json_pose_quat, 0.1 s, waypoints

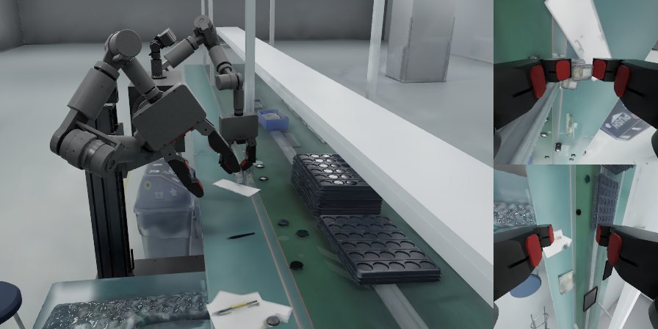R 179 -494 371, 55 3 -83, 83 0 55, 106. L 344 355 68, 1 10 -99, -99 -12 -2, 14. Camera 94 -1768 879, 13 93 -34, 99 -13 0
{"right": {"position": [0.179, -0.494, 0.371], "rotation": [0.194, 0.672, 0.682, 0.215], "gripper": 0.106}, "left": {"position": [0.344, 0.355, 0.068], "rotation": [0.042, -0.748, 0.662, 0.032], "gripper": 0.014}}

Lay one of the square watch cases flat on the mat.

{"left": {"position": [0.345, 0.343, 0.090], "rotation": [0.042, -0.749, 0.660, 0.031], "gripper": 0.006}}
